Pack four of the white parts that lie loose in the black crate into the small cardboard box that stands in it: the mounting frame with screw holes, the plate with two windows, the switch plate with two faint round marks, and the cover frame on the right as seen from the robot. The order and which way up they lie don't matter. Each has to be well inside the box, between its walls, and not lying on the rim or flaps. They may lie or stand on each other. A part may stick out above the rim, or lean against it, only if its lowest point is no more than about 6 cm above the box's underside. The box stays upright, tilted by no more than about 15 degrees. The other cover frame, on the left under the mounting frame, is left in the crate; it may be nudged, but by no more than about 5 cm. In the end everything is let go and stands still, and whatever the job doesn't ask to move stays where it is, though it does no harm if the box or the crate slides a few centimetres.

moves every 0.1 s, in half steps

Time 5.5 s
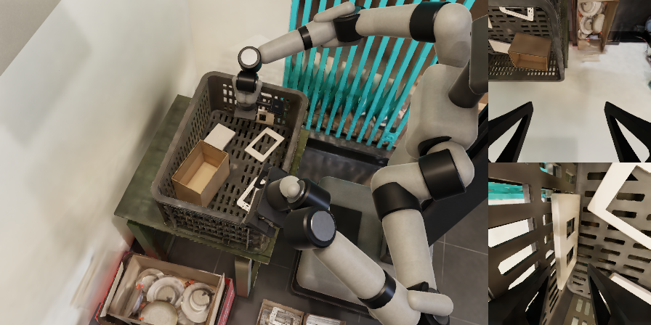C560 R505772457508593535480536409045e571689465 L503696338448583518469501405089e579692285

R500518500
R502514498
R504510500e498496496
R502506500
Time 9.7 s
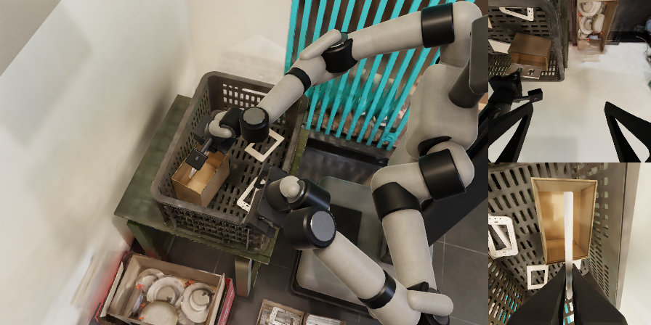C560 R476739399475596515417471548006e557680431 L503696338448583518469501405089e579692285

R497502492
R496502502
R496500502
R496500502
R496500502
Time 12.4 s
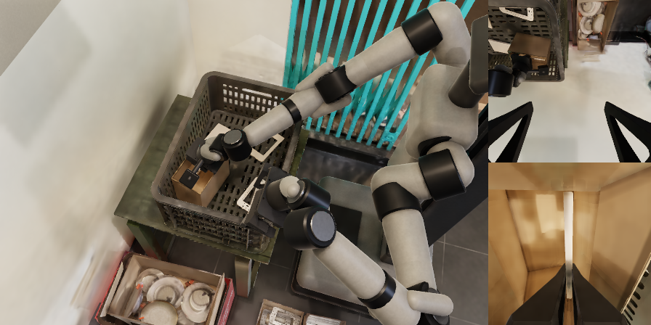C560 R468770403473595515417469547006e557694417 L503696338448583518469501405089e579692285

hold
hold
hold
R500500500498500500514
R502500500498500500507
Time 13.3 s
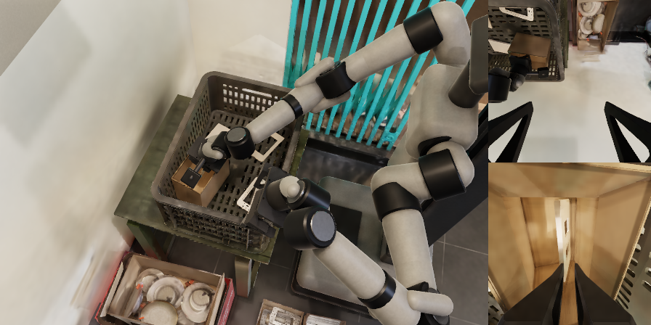C560 R470764401474596513417471547013e557694424 L503696338448583518469501405089e579692285

R514424535492502499500
R516432551486504499500
R522456582486506499500
R527478596484504499500
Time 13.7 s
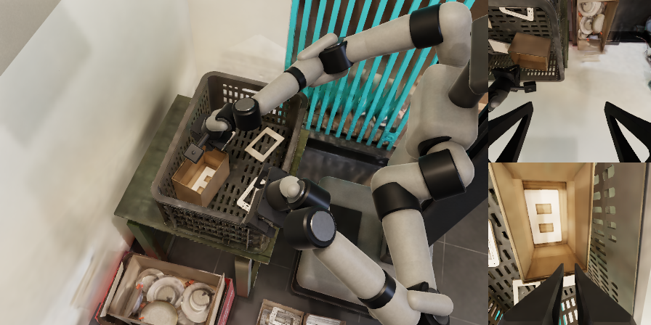C560 R472752408472596505417474550013e559691439 L503696338448583518469501405089e579692285

R534506615480506497500
R539528623476506496500
R547556622476504494500
R549568620480504495500
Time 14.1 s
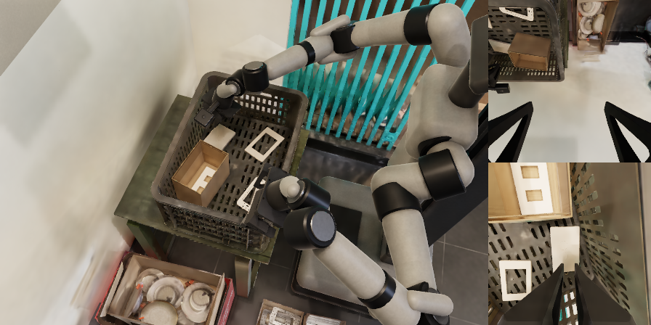C560 R479756434473596489419483556013e571698463 L503696338448583518469501405089e579692285

R543564593488502497500e562546559
R535558571e547538538
R522538530
R511516509
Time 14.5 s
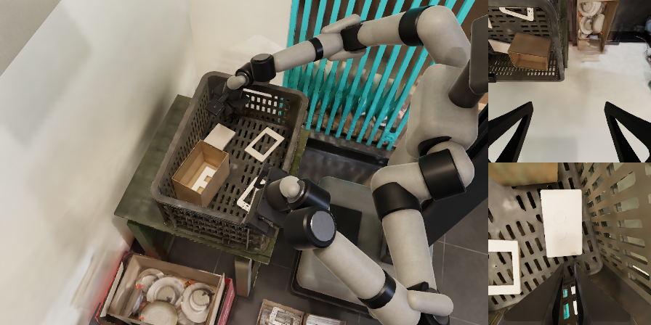C560 R485766446475596486420487558013e580704471 L503696338448583518469501405089e579692285

hold
R498496496
R498496498
R498496498
R498496498
R498496498
R498496498
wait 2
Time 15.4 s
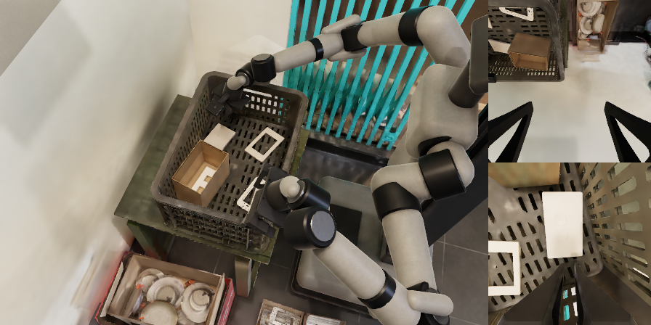C560 R485766445474596486419487557013e580704471 L503696338448583518469501405089e579692285

hold
hold
R500518500500500500540
R500536502502500500540
R502548502500502498540
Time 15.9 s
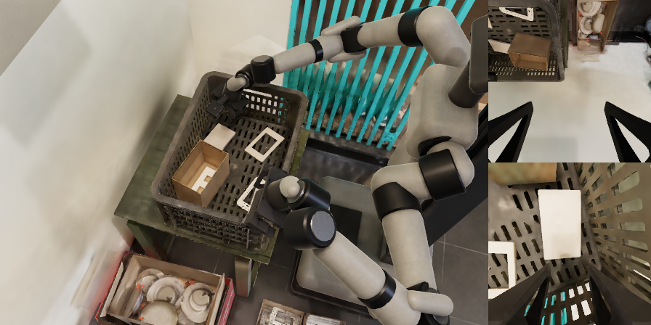C560 R484769446473595487419485557052e580706470 L503696338448583518469501405089e579692285

R506550496500502496540
R502544496500502498530
R500540496500500500514
R502538496
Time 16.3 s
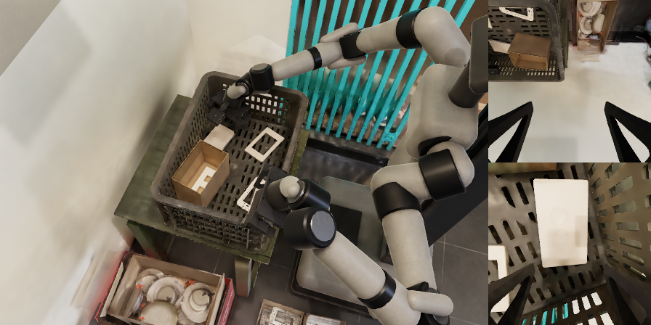C560 R485777446474596487419486557088e580709468 L503696338448583518469501405089e579692285

R502536498
R502530496
R502528496
R500526496
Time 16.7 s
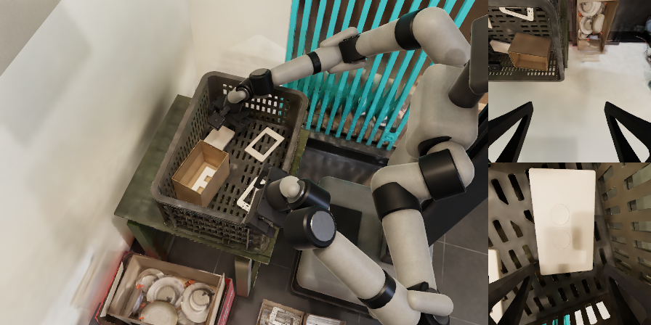C560 R485781446474596487419486557088e580711467 L503696338448583518469501405089e579692285

R502524498
R502516498
R502514498
R500508498
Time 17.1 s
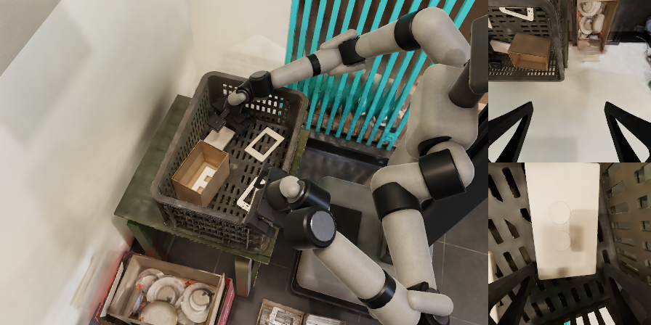C560 R485784446474596487419486557088e580712466 L503696338448583518469501405089e579692285

R500506498
R500506498
R500506498
R502504498
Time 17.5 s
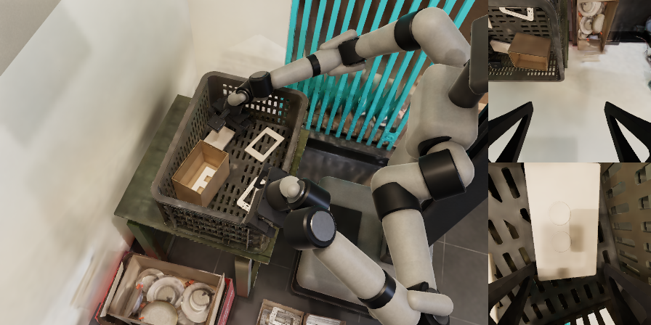C560 R485784446474596487419486557088e580713466 L503696338448583518469501405089e579692285

R502504498
R502504498
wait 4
R500504500
R500508500
R500506500
hold
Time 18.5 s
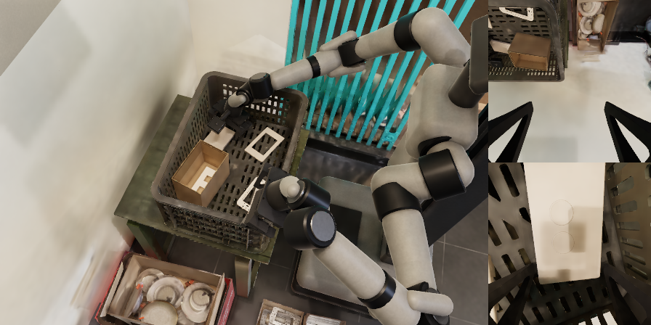C560 R485786446474596487419486558088e580713465 L503696338448583518469501405089e579692285

hold
hold
R498498502500500500460
R500498500500500500460
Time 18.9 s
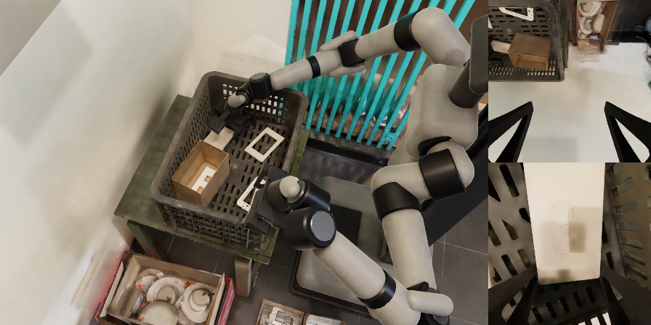C560 R485786446474596487419486558072e580713465 L503696338448583518469501405089e579692285

R500498500500500500460
R500498500500500500460
R500500500500500500460
R500500500500500500460
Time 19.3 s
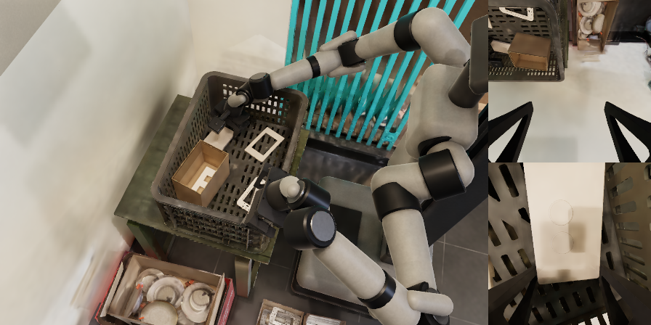C560 R485786446474596487419486558071e580713466 L503696338448583518469501405089e579692285

R500482500
R500466502
R510438501506494500490
R518416497510488503490
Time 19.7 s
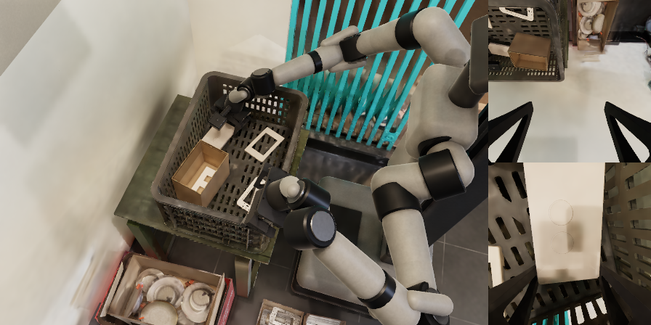C560 R486780446474596488419485556071e580711468 L503696338448583518469501405089e579692285

R529400490520474505490
R538396495530464504490
R538402495534458504490
R528404498537456509490
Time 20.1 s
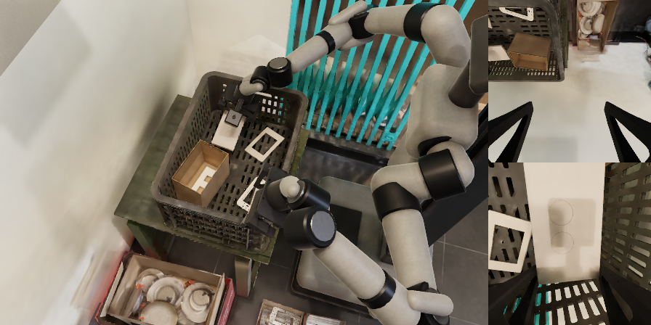C560 R493759442472596500407473526071e584694477 L503696338448583518469501405089e579692285

R525410490537454509490
R524412480537454509490
R512412473537454509490
R505414464535456509490
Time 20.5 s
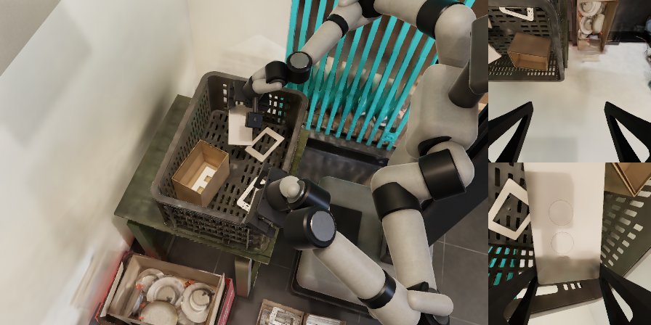C560 R498742437464592515407466486071e585678478 L503696338448583518469501405089e579692285

R491422455535456509490e491444485
R484430449536456507490e483454479
R470444440534454506490
R458452437534454506490
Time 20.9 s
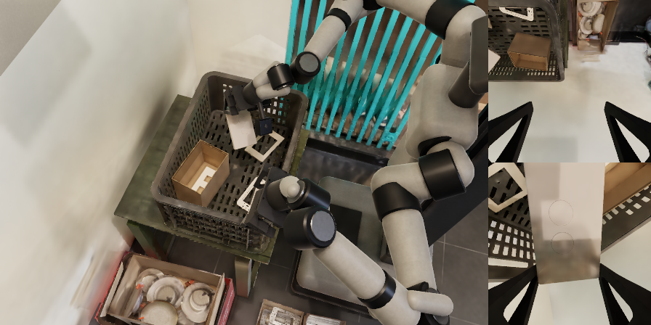C560 R494731427455586522417469453071e583669475 L503696338448583518469501405089e579692285

R444464442536456507490
R440472440538454507490
R434482437536454507490
R430488439535454509490
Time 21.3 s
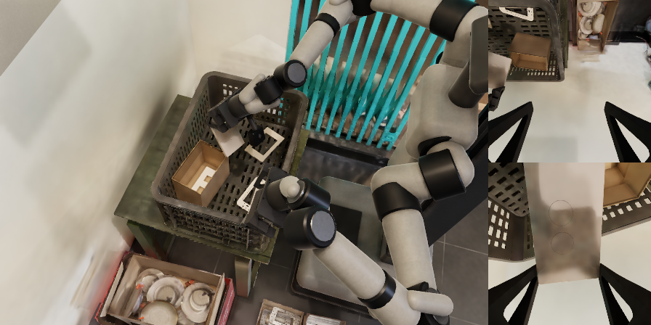C560 R480725415441576528442484420071e573665463 L503696338448583518469501405089e579692285

R416496436533456508490
R411504431532458506490
R419510434520472503490e451528422
R428510437508484503490e459534427
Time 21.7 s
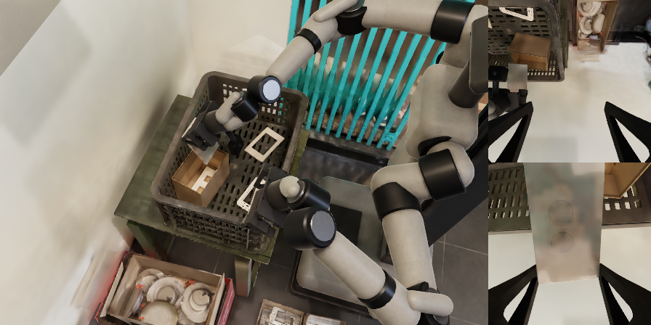C560 R462725404432568527463499407071e564667449 L503696338448583518469501405089e579692285

R461514459500494500490
R491516479
R500506494
hold
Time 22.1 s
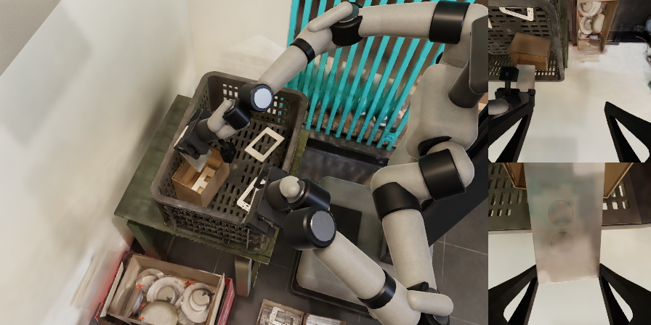C560 R459727400432568525464499407071e561670444 L503696338448583518469501405089e579692285

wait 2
R502532500
R504562498502498500490
R508584497
R508584495
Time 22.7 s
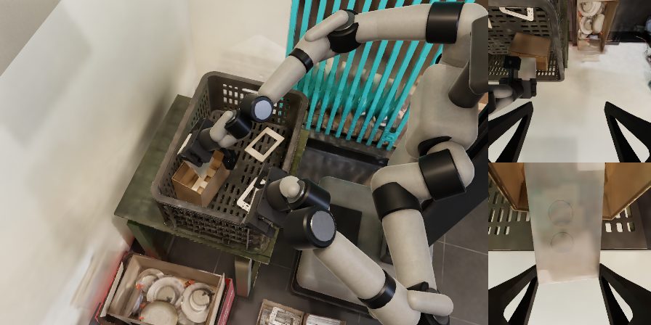C560 R460737400432568526465501406071e561675443 L503696338448583518469501405089e579692285

R507574492
R509572493
R509566493
R507560492
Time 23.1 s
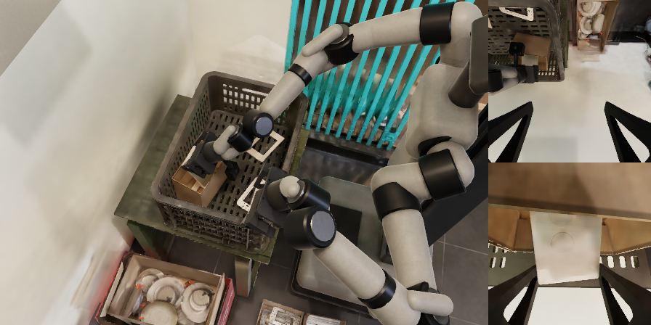C560 R461753400432568526465501406071e560684441 L503696338448583518469501405089e579692285

R505550492
R505544492
R505530492e500528494
R502520494e502522498
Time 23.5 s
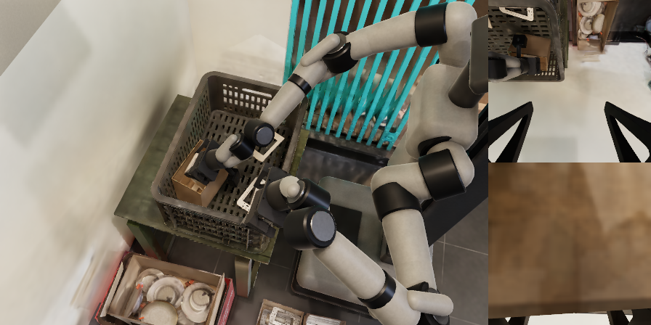C560 R462760400431568526466501406071e560689439 L503696338448583518469501405089e579692285

R500510498
R500502498
hold
hold
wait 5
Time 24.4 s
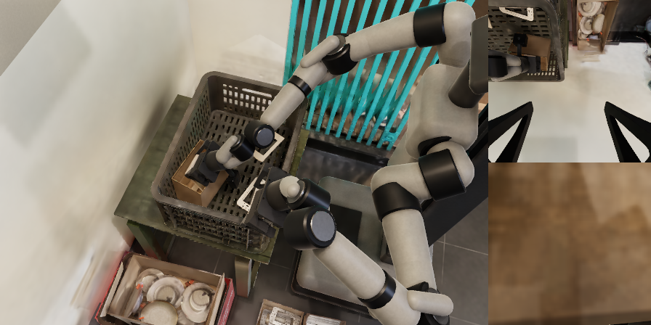C560 R462762399431568525466500406071e560690439 L503696338448583518469501405089e579692285

R500498498500500500514
R500498498500500500513
R508490497502500498512
R518484497
